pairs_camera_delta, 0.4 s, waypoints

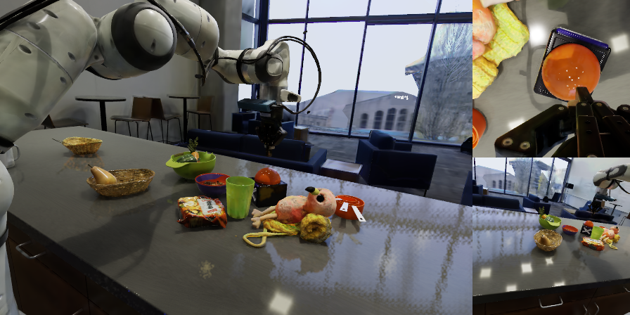R 110 -15 907, -4 97 25, -63 -22 75, 0. Camera 387, 4 -97 -26

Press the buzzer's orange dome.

position x=+1 y=+3 z=+1 rotation rx=+0.0 ry=-0.1 rz=+0.2
